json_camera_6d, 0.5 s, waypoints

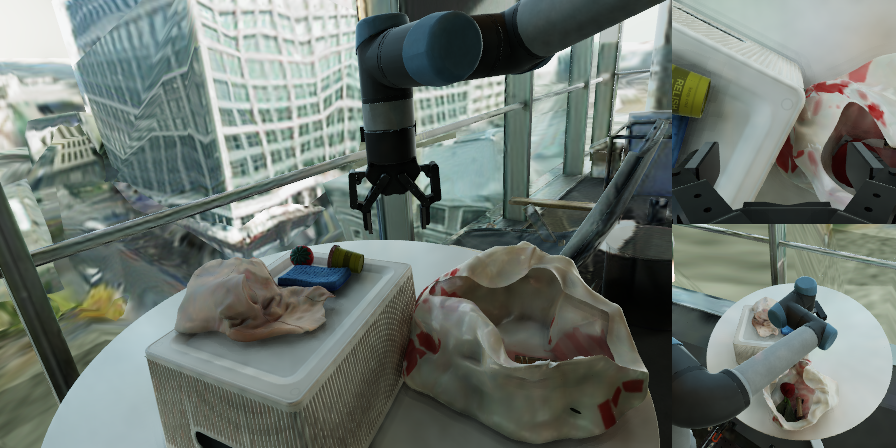R 98 2 646, 12 94 33, 99 -9 -11, 77. Camera 471, -12 -94 -33
{"arm": {"position": [0.098, 0.002, 0.646], "rotation": [0.071, -0.337, 0.939, 0.990, -0.090, -0.107], "gripper": 0.077}}

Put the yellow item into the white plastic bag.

{"arm": {"position": [0.012, 0.012, 0.690], "rotation": [0.443, -0.339, 0.830, 0.888, 0.038, -0.458], "gripper": 0.077}}
